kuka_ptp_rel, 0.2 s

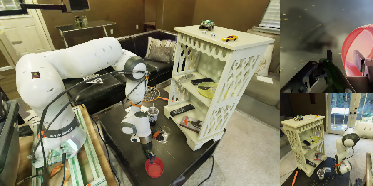R joints 6 82 -2 -112 55 202 134, 363 -125 34, 0 -32 -95, 0 -95 32, 39. Camera 83 -496 912, 41 70 -59, 86 -51 -2

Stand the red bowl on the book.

PTP_REL {A1 0.03, A2 -0.03, A3 -0.03, A4 -0.05, A5 -0.08, A6 -0.02, A7 0.10}
GRIP(39.6)
